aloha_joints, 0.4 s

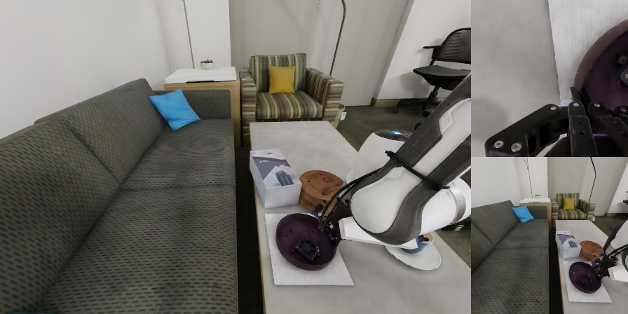R joints 13 78 2 -94 6 176 26, 529 152 35, 2 7 -100, 34 94 7, 4. Camera 264 472 547, 82 -13 -55, -17 -98 -3
[0.225, 1.362, 0.043, -1.644, 0.109, 3.073, 0.452, 0.04]

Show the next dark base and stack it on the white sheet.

[0.225, 1.361, 0.043, -1.648, 0.110, 3.075, 0.452, 0.20]
